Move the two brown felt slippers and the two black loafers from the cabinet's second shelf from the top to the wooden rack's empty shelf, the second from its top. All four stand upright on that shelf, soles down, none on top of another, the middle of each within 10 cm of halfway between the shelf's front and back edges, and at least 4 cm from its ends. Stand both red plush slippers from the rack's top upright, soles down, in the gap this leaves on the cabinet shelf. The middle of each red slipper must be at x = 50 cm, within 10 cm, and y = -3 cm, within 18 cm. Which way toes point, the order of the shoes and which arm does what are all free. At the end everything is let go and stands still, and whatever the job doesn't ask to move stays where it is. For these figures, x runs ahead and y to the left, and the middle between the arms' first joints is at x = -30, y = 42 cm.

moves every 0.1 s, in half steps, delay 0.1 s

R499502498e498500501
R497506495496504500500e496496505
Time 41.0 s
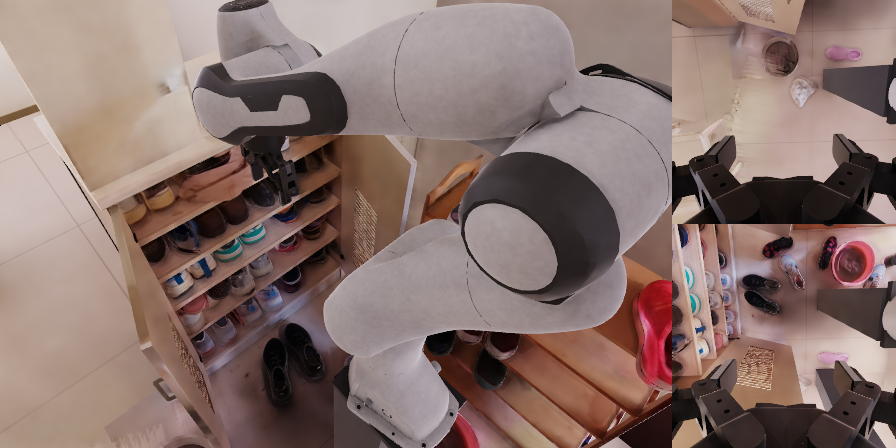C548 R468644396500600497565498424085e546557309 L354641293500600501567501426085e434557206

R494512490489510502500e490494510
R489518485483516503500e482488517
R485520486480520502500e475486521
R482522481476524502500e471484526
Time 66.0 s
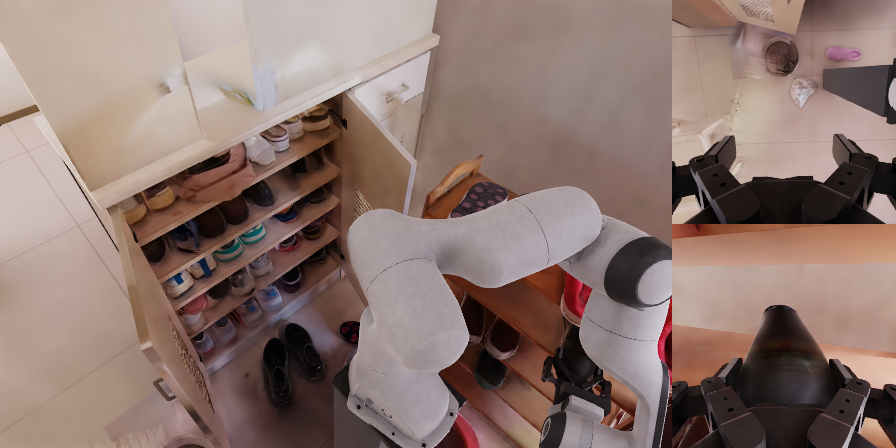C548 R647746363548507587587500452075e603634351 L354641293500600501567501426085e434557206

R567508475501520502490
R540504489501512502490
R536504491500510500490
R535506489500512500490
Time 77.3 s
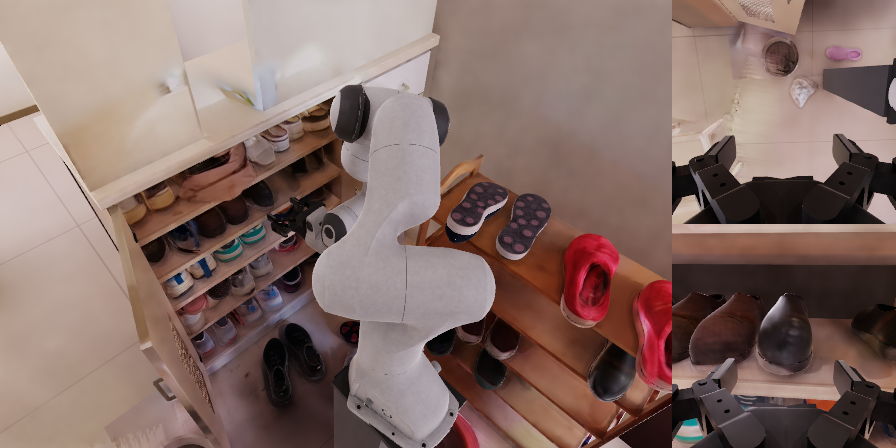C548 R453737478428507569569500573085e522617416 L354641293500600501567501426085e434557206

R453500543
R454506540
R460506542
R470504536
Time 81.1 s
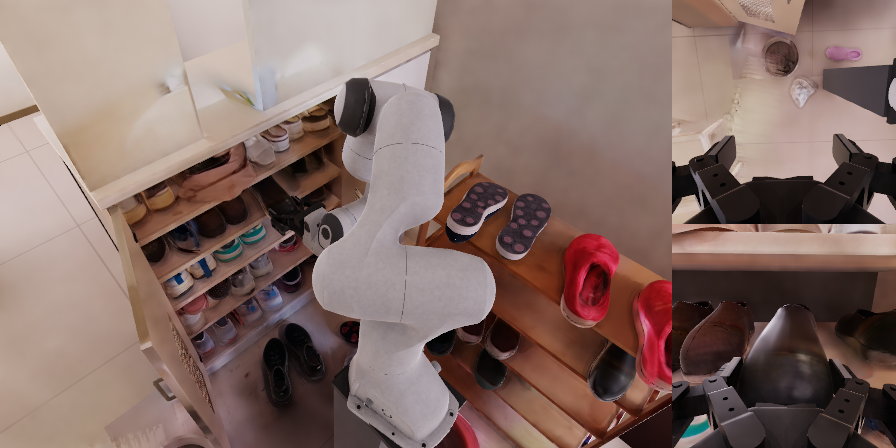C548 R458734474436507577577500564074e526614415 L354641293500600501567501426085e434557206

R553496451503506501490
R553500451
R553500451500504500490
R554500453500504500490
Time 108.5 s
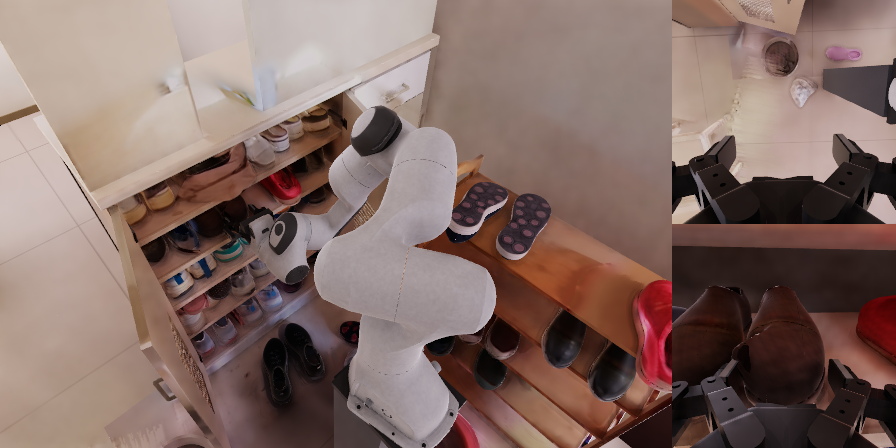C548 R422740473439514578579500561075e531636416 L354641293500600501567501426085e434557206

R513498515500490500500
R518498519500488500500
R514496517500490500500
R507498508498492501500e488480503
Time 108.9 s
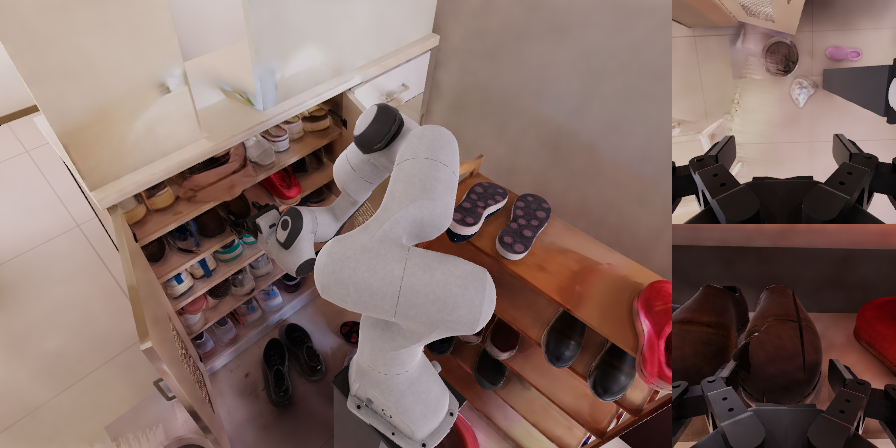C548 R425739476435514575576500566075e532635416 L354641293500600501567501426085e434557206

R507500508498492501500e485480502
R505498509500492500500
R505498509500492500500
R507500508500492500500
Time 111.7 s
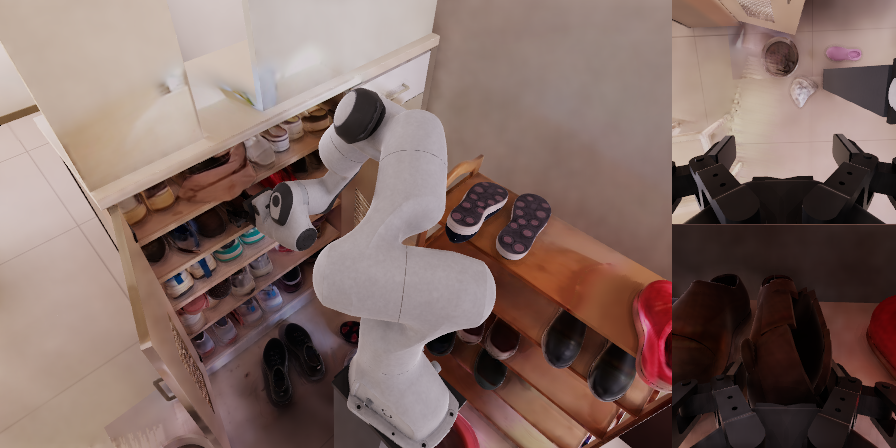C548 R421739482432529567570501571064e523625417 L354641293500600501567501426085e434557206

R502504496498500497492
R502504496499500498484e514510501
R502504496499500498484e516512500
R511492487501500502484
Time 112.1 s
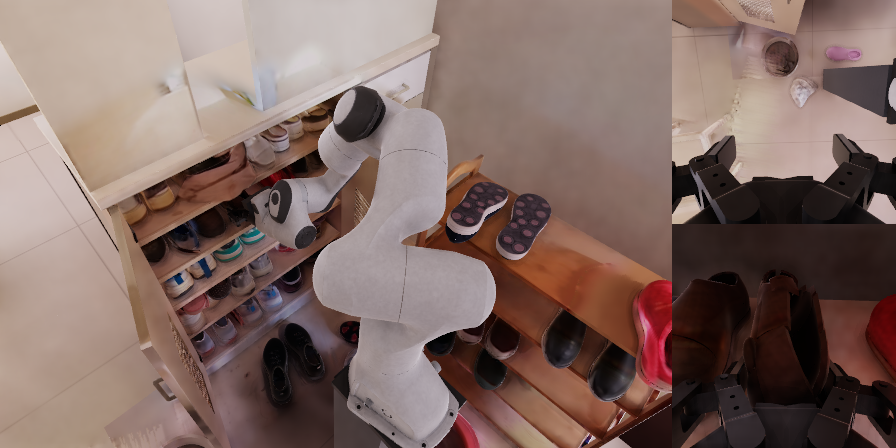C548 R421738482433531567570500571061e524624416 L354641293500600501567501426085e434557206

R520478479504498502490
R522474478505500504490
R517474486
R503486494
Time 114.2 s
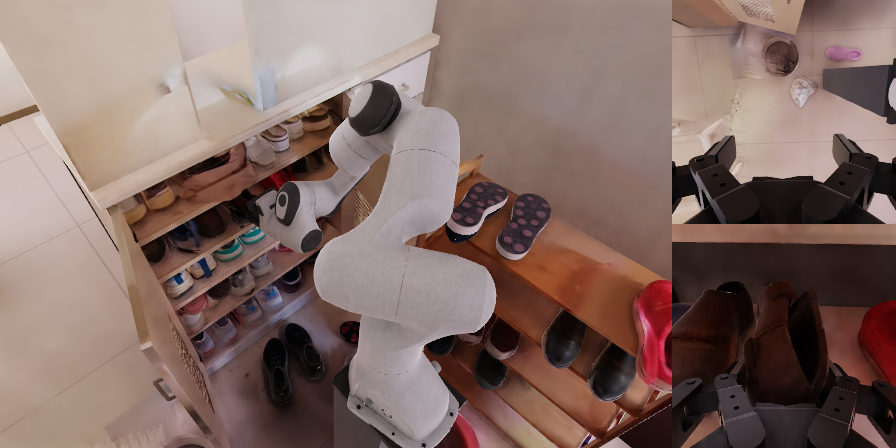C548 R425734478432528568571500571061e531622416 L354641293500600501567501426085e434557206

R557492462505506504490
R552496463504506502490
R546498464501504502490
R552500458501506502490
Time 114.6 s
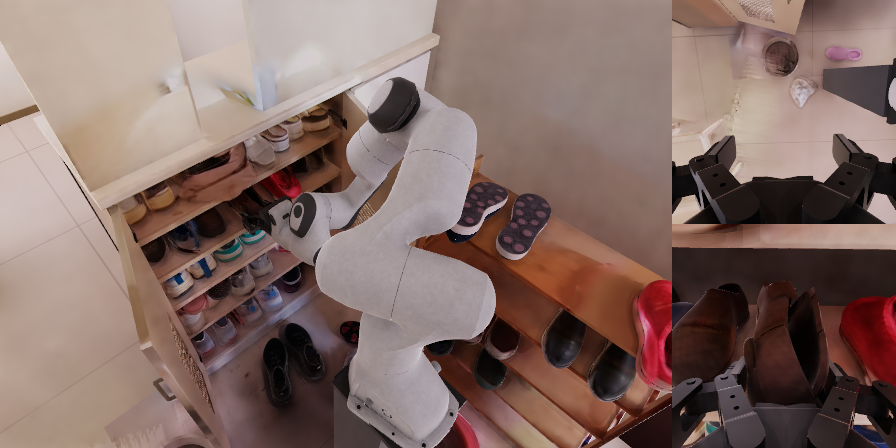C548 R436733470434525571573500568061e539620414 L354641293500600501567501426085e434557206

R560500456
R560502460503504501490
R558504460
R557500462
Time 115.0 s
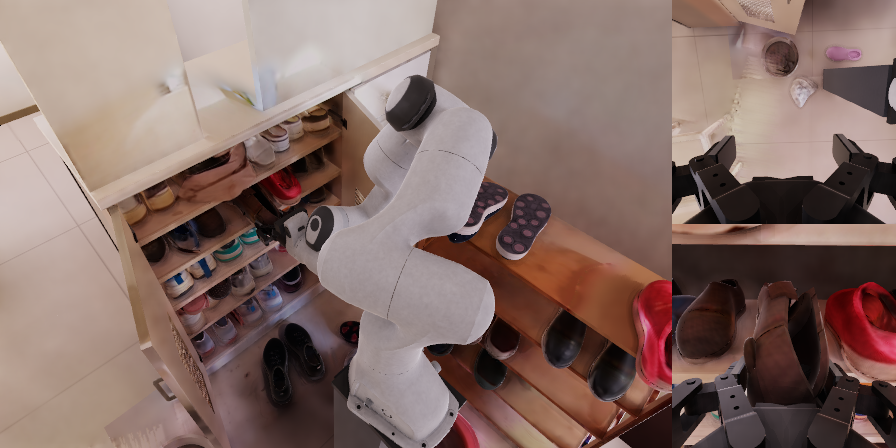C548 R448734462436524573576500565061e547617412 L354641293500600501567501426085e434557206

R559498461500502500490
R561496465
R561498462
R561500462
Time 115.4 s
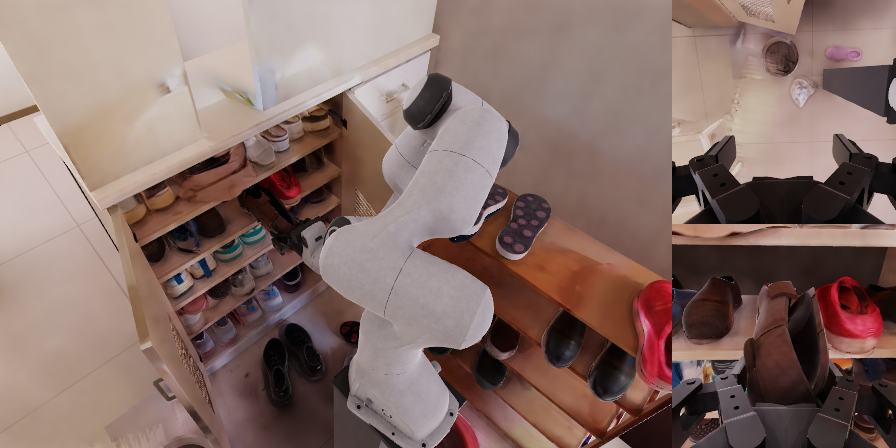C548 R461734453437524574576500564061e555614408 L354641293500600501567501426085e434557206

R562498467e517478486
R559498466e514478488
R559500466
R559504466
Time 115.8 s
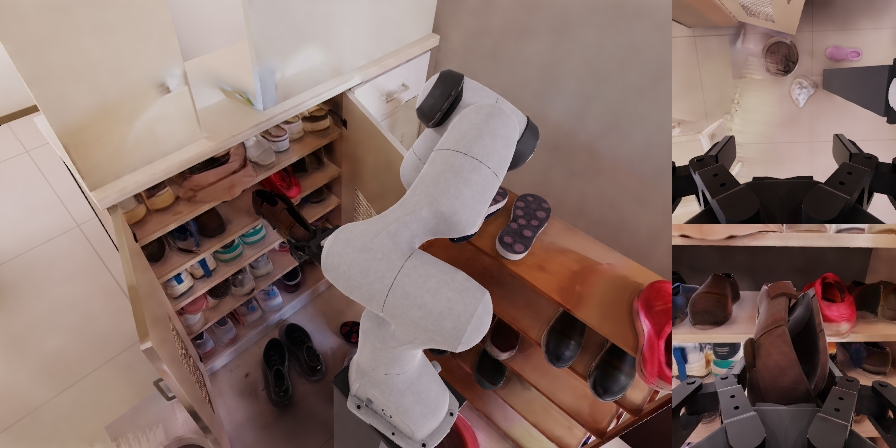C548 R472734446437524574576500564061e560611405 L354641293500600501567501426085e434557206

R564506467
R563504466
R561504465
R560504463
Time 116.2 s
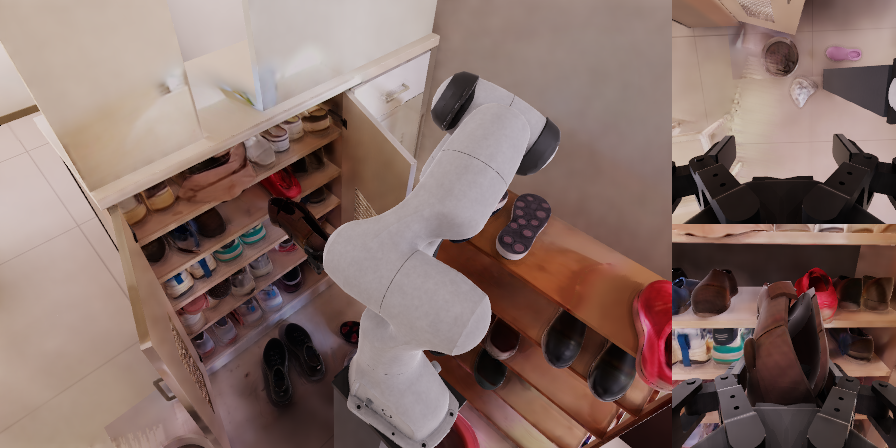C548 R485735439438524574577500564061e566609401 L354641293500600501567501426085e434557206

R560506463500502500490e514494488
R561508465e512494489
R557506462
R559506461500502500490
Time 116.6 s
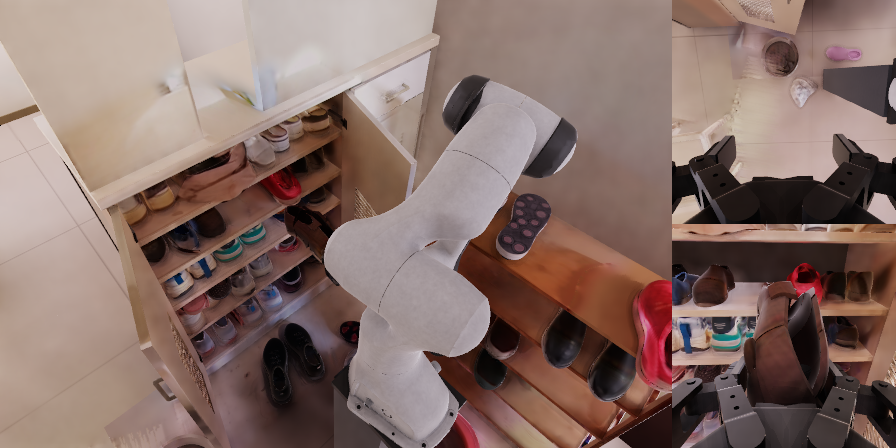C548 R498736430438524575577500564061e571608397 L354641293500600501567501426085e434557206

R560504460
R559504459500504500490
R558504460
R556504461500504500490
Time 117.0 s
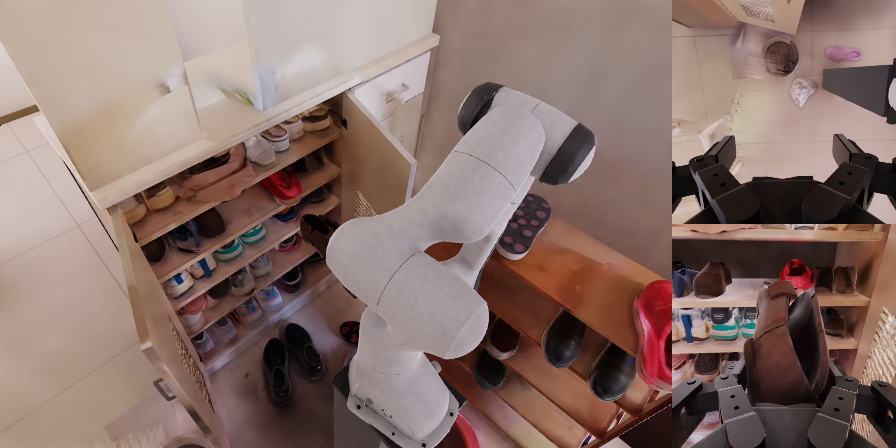C548 R509737423440524576579500562061e575608393 L354641293500600501567501426085e434557206

R557504458498504501490
R557504455498506501490e517504486
R558506457500506500490e515506487
R557506458501506502490
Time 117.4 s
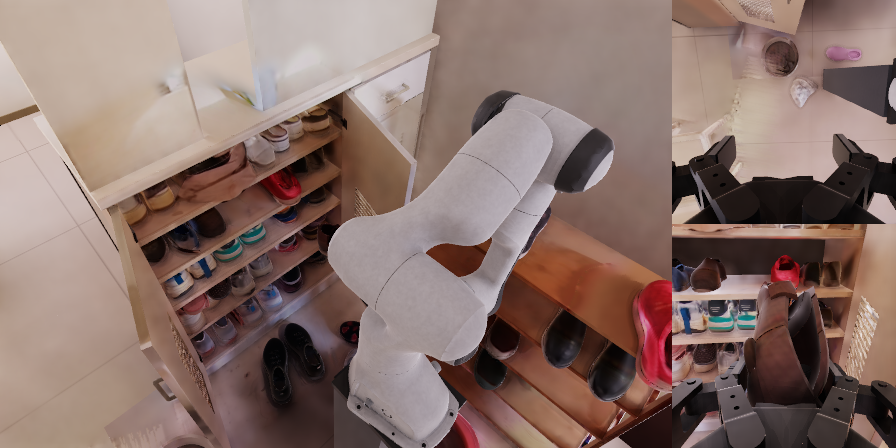C548 R521738414443525579581500558061e580608388 L354641293500600501567501426085e434557206

R555508459501506502490
R559508459500508500490
R562506459500510500490
R560506460500510500490
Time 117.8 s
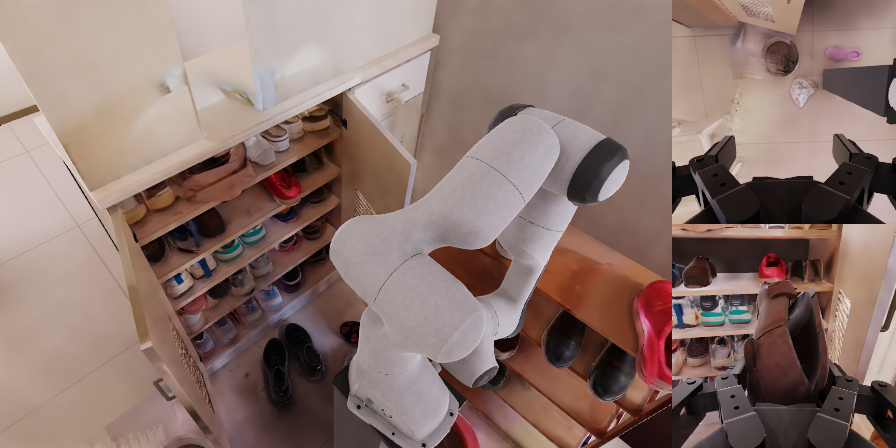C548 R532739405448524582584500554061e585610383 L354641293500600501567501426085e434557206

R560508463500510500490
R562508464500512500490
R564506467501514502490
R565508469503516501490e517518478
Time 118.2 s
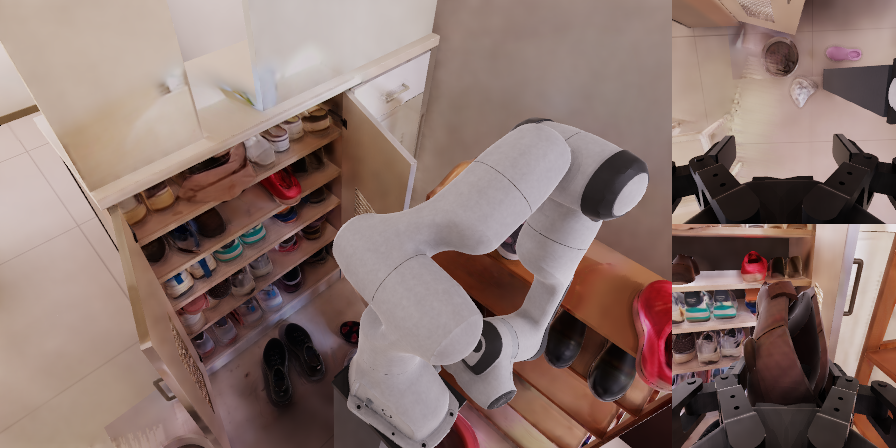C548 R545740398456524586589500546061e590612377 L354641293500600501567501426085e434557206

R567510473502518499490e516518479
R568510477500518500490
R570508480498518501490
R573508486500522500490
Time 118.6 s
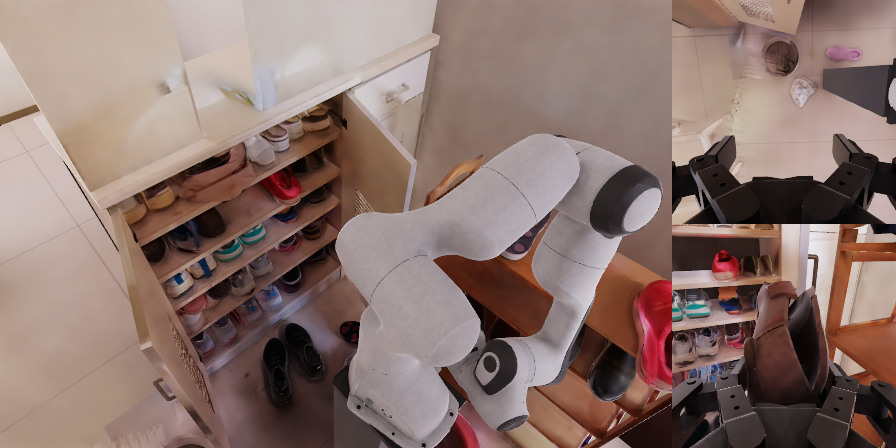C548 R558742393468524592594500533061e594615371 L354641293500600501567501426085e434557206

R574510492500526500490
R570510497500524500490
R571510503500524500490
R574510508500526500490
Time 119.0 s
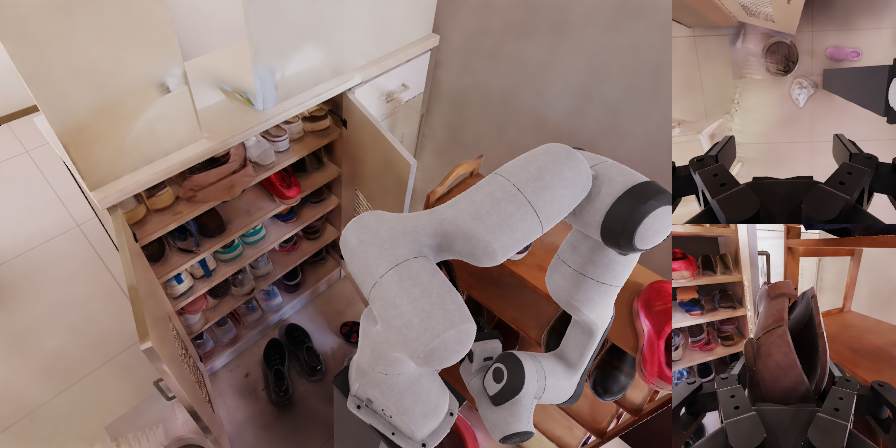C548 R573743391485524596599500515061e597616365 L354641293500600501567501426085e434557206

R572510512500528500490
R571510514500528500490
R572508516500528500490
R573508518500528500490e500502500
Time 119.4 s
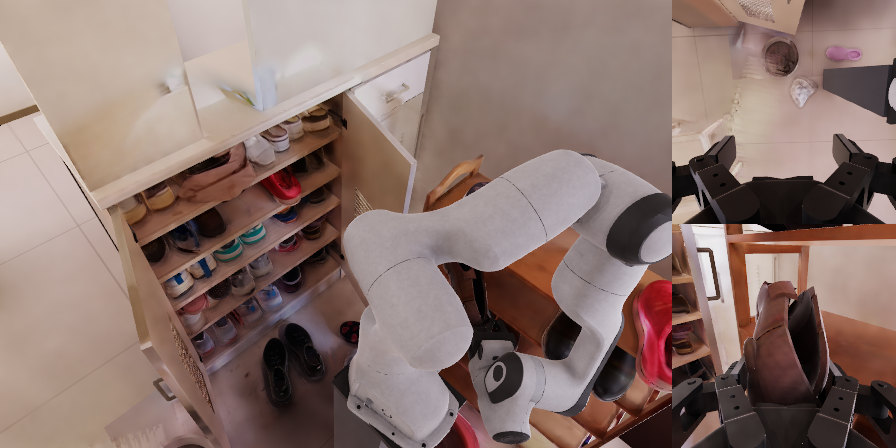C548 R589745394508523597600500492061e599616361 L354641293500600501567501426085e434557206

R574508515500530500490e500500500
R572508516500530500490
R572510516500530500490
R575510514499530498490
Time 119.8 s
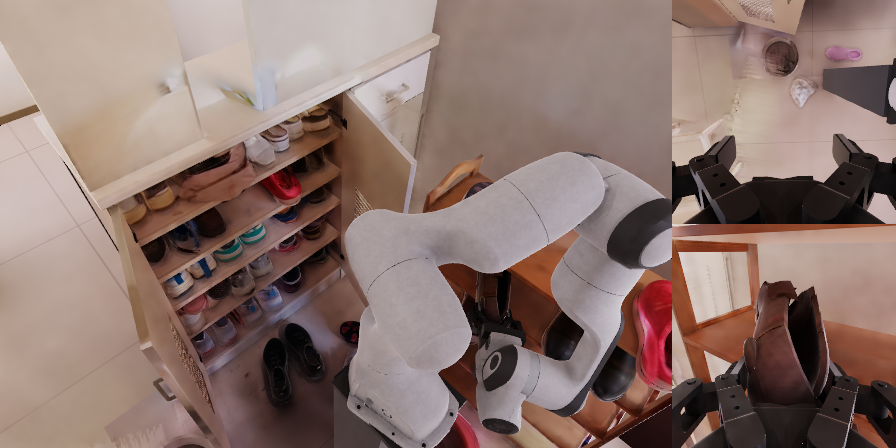C548 R602747396526523594596501473061e599616360 L354641293500600501567501426085e434557206

R575508514499530498490
R565508513500528500490
R542506508500518500490
R534508506498514501490
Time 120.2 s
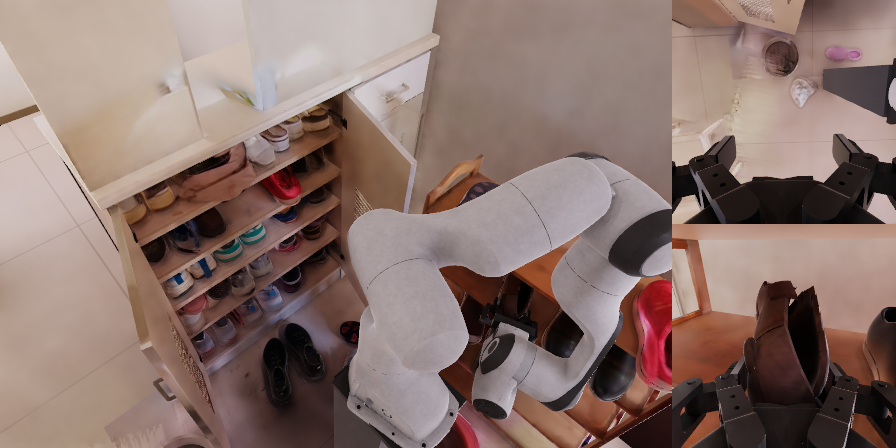C548 R616748399545522586589500454061e600616358 L354641293500600501567501426085e434557206

R535510505497514502490
R535510508497512502490
R517514506493504504490
R509518499491502505490
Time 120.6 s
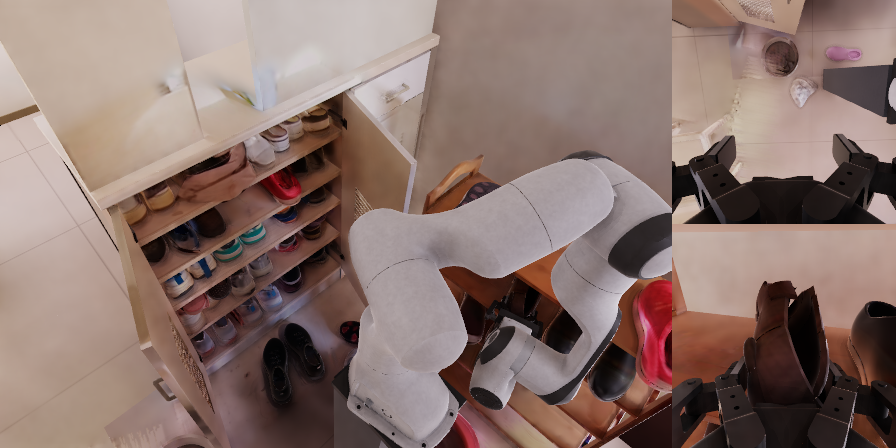C548 R621750400552525582585500447061e600616357 L354641293500600501567501426085e434557206

R505516501493502504490
R506512503495500503490e493500520
R504514502495500503490e493500520
R505510501502500499514
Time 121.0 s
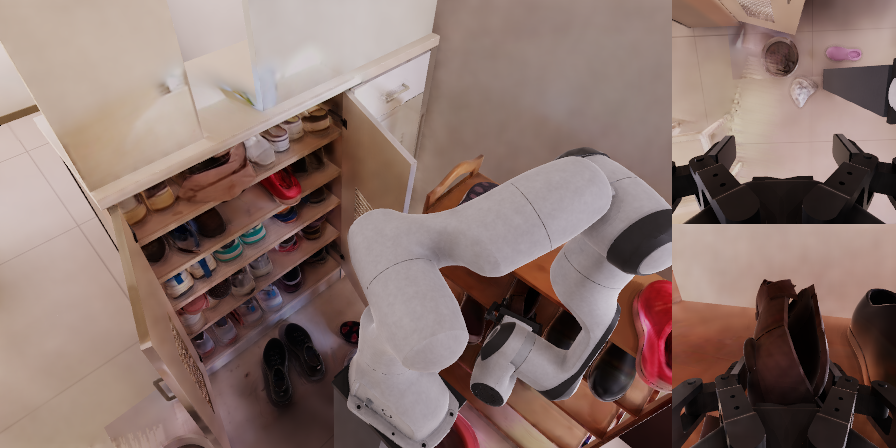C548 R621753400552530580584500446061e599616359 L354641293500600501567501426085e434557206

R507504505509500495506
R508504502513500490514
R508504502515500489507
R507504505515500489516
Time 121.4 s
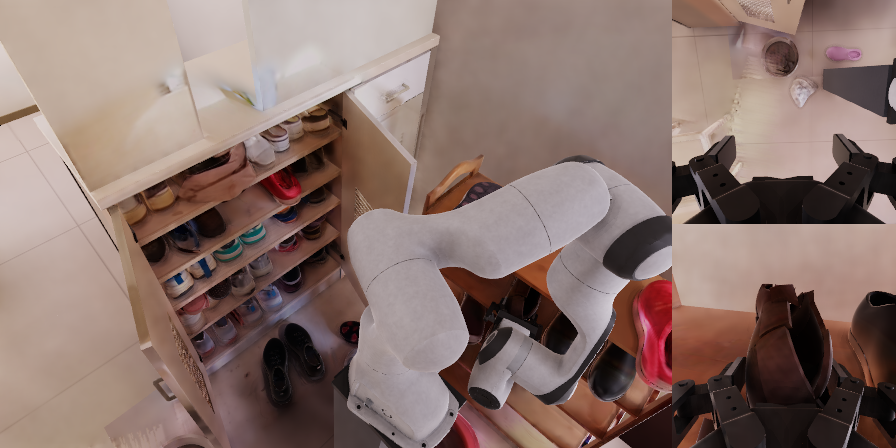C548 R622754401553523582584500446072e600620359 L354641293500600501567501426085e434557206

R506506506513498490510
R506504503507498496508
R504502500
hold
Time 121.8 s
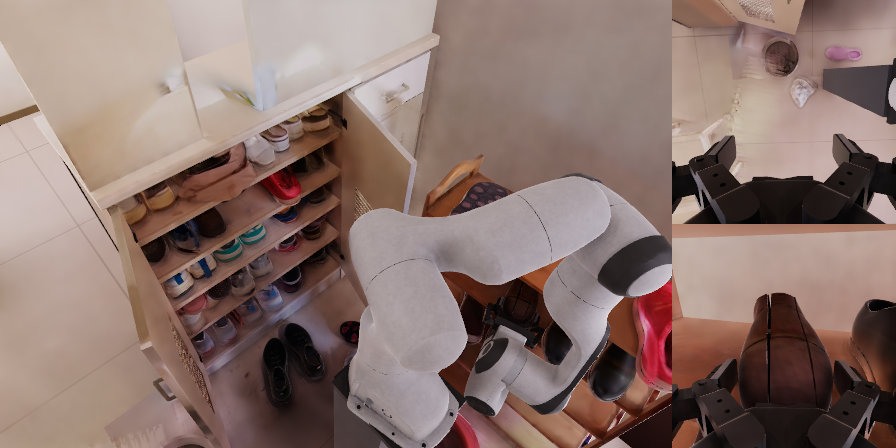C548 R623754402553514583584500446085e601627357 L354641293500600501567501426085e434557206

hold
hold
hold
hold
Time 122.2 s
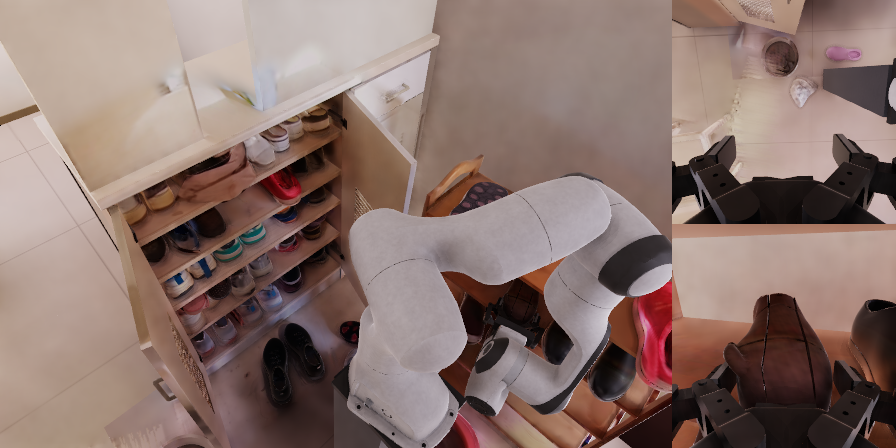C548 R623754402553514583584500446085e601627357 L354641293500600501567501426085e434557206

hold
hold
hold
hold
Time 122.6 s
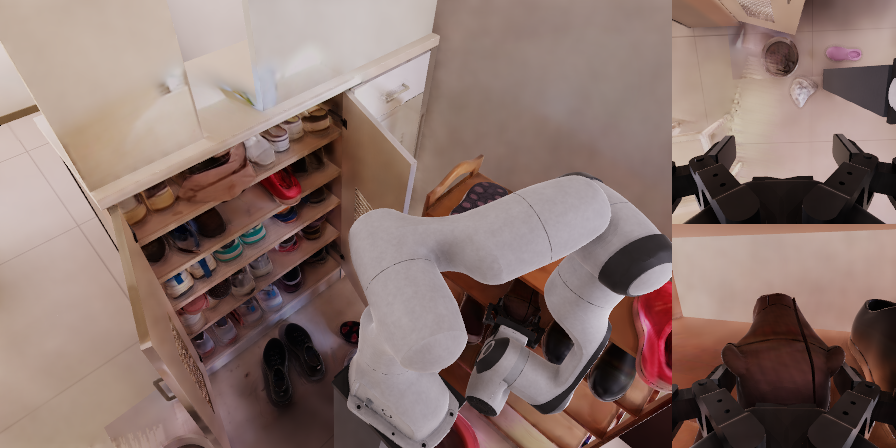C548 R623754402553514584584500446085e601627357 L354641293500600501567501426085e434557206

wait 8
R487496473498500497500
R472494447497500495500
R469490446
R474482451498498489500
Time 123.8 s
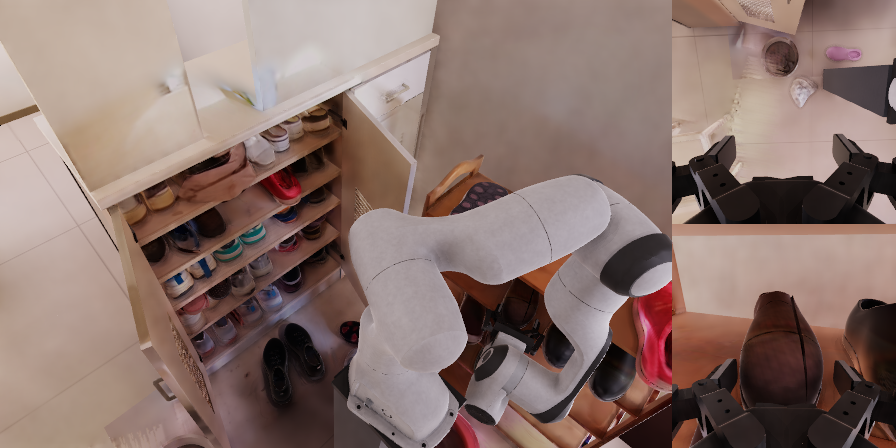C548 R620754395553515583584498446085e601626356 L354641293500600501567501426085e434557206

R479474452494496482500
R477470440493496483500
R478464441492496482500
R486458448491494480500
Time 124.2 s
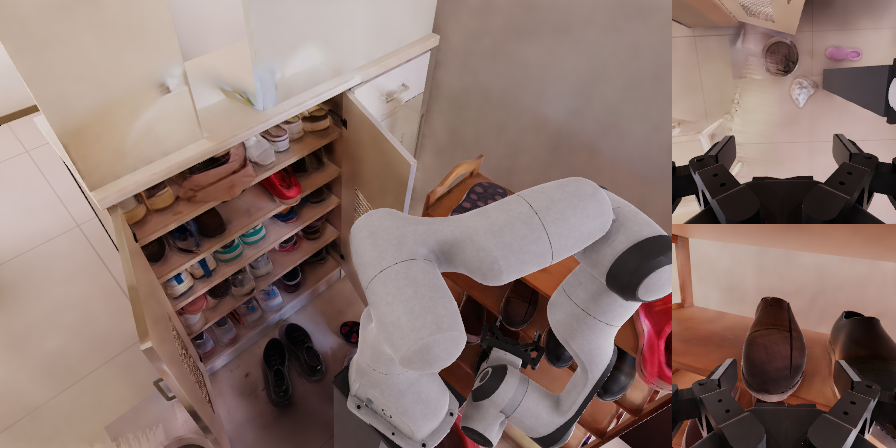C548 R615748383553513584585484449085e602625353 L354641293500600501567501426085e434557206

R492454447490494476500e498484504
R494454446489494474500e497484506
R499456450488494472500
R508458449486494471500
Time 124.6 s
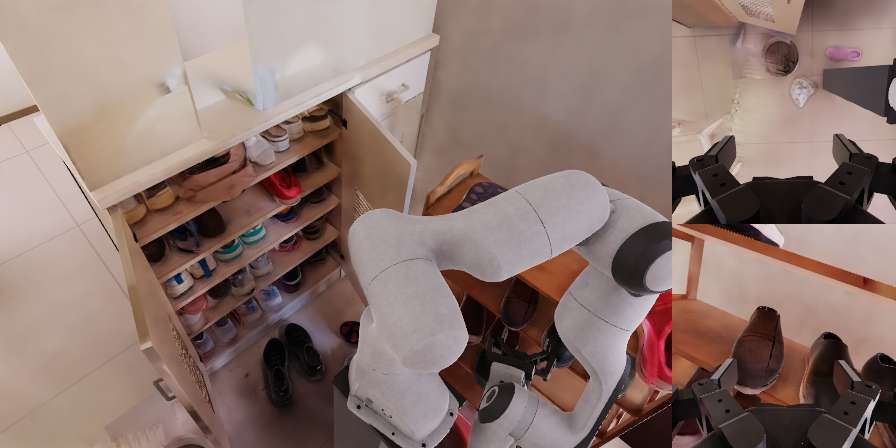C548 R615740373551511585582466454085e602622353 L354641293500600501567501426085e434557206

R518456448487496470500
R524460449487496470500
R528470453487496470500
R536474454486496471500
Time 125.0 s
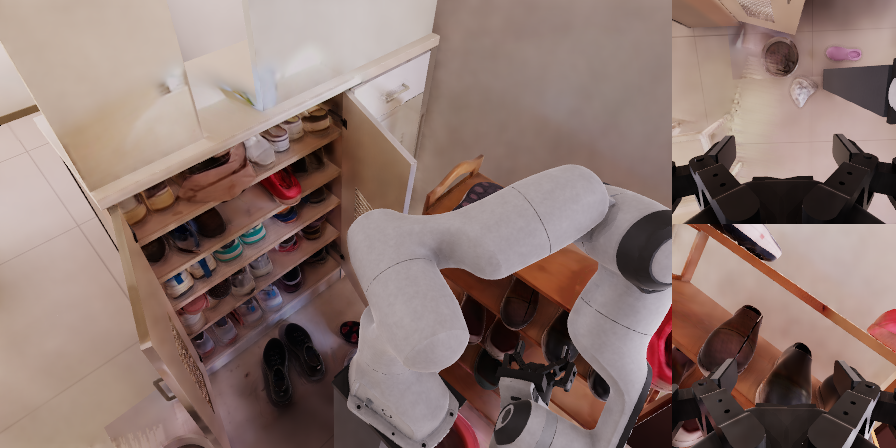C548 R620732362551508586574444461085e602619351 L354641293500600501567501426085e434557206

R540476454487496470500
R541478455487496470500
R541480455488496472500
R542482453488498472500
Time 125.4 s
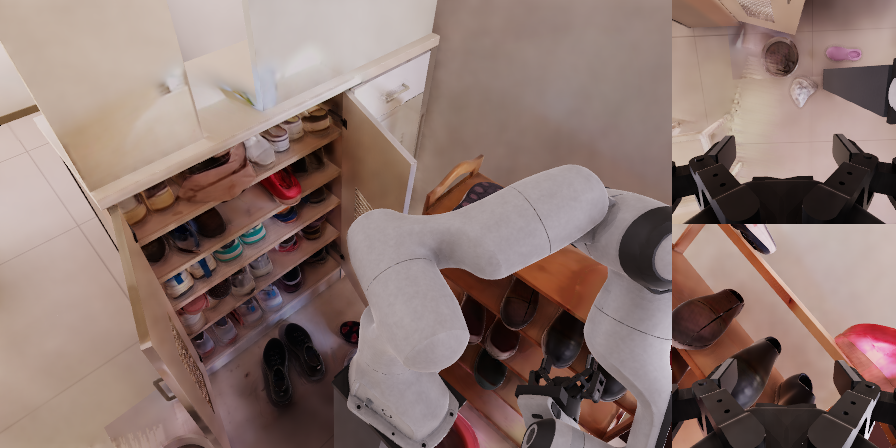C548 R629726352551506586560426470085e602619350 L354641293500600501567501426085e434557206

R539480452488498472500e504514491
R535478449488498472500e504516491
R531476450487496470500
R529472451486496471500
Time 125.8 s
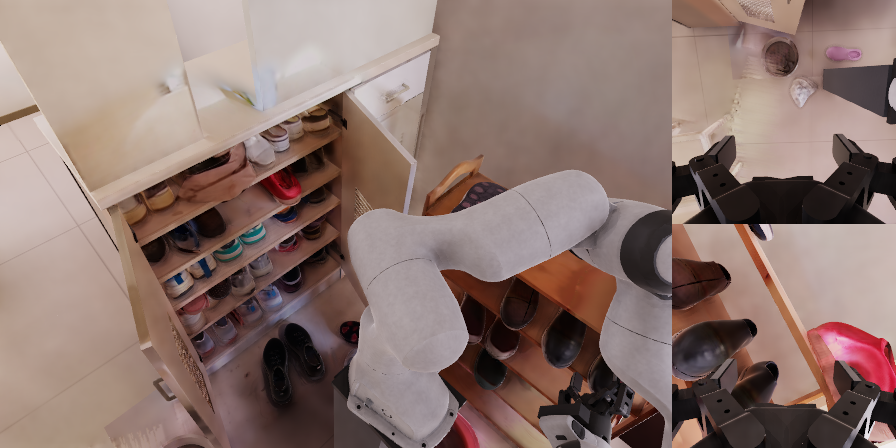C548 R639721341550503587540411480085e603620347 L354641293500600501567501426085e434557206

R527470447487496470500
R524470447487496470500
R523474448488496472500
R518478455490496478500
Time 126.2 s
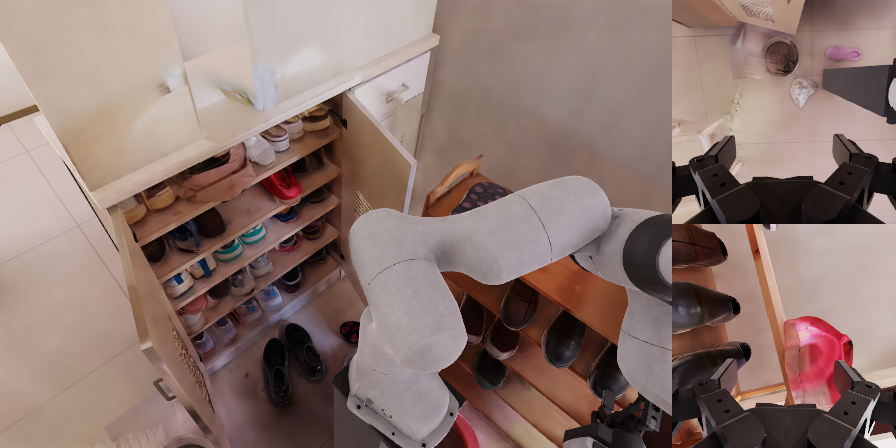C548 R645715332549502587523403489085e603621344 L354641293500600501567501426085e434557206

R514482469493496483500
R511490475494498485500
R509494479495498487500
R509494479496498489500
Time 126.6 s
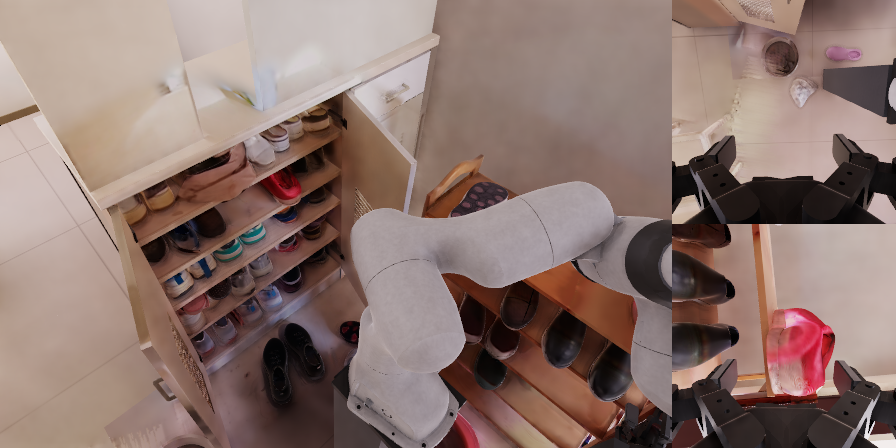C548 R649711325547501588509401496085e604621340 L354641293500600501567501426085e434557206

R508494482498500492500
R505496485499500494500
R502498487498500492500
R504498486498498492500
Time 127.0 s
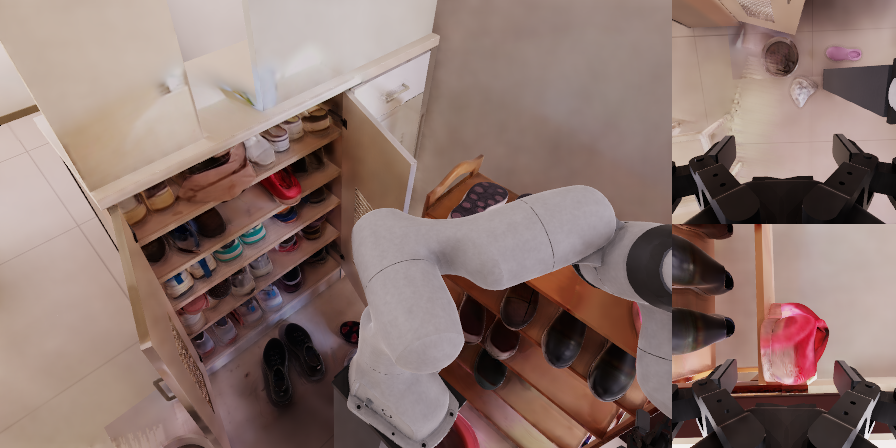C548 R651709322546501589504400499085e604622339 L354641293500600501567501426085e434557206

R504498486499500494500
R504498486499500494500
R499500491
R498502497
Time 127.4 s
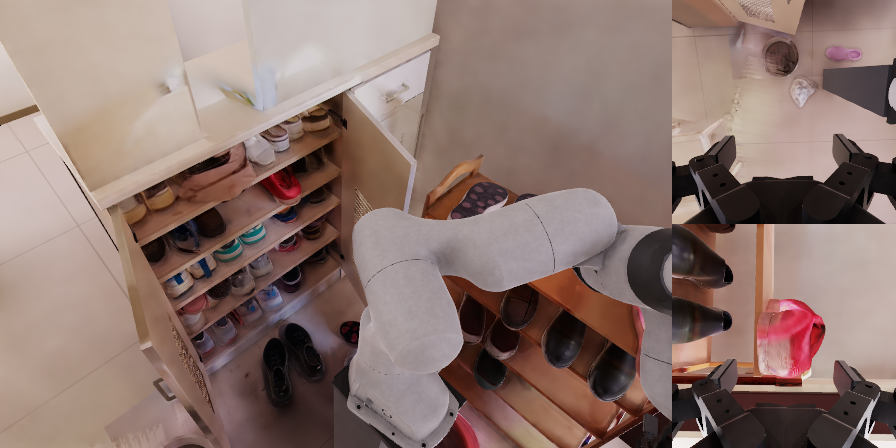C548 R652708320546500589500400500085e604623338 L354641293500600501567501426085e434557206

R495504499
R495504499
R496502498
hold
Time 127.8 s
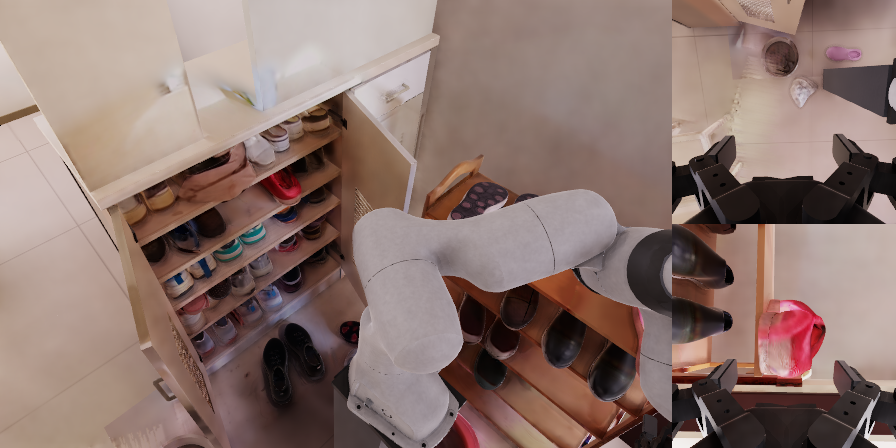C548 R652708320546500589500400500085e604623338 L354641293500600501567501426085e434557206

hold
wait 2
R517502525
R534502550500496500500
R535504552
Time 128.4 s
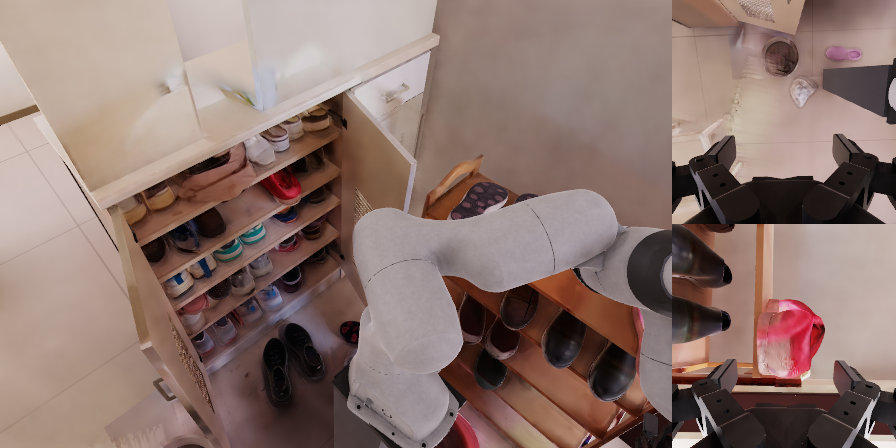C548 R653708323546499589499400499085e604623338 L354641293500600501567501426085e434557206

R529502541
R522500529
R513500522
R512502525
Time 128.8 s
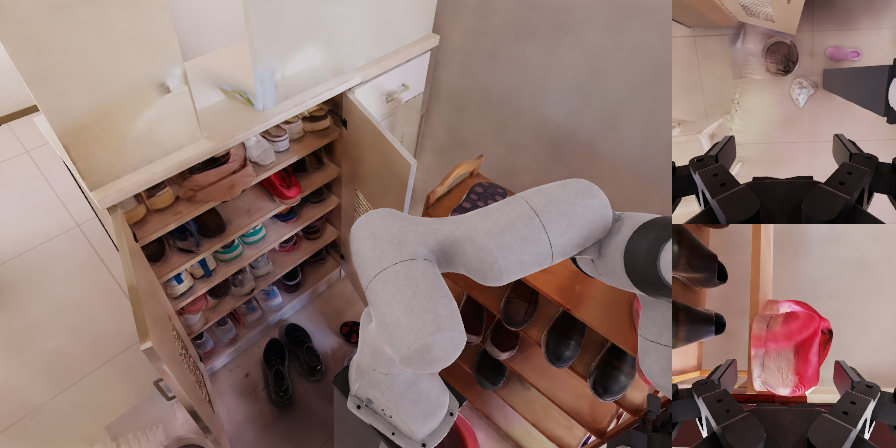C548 R659709331544499590499400499085e603621343 L354641293500600501567501426085e434557206

R510500522
R509498516499500503460
R505500509498500501460
R502500499498500501460
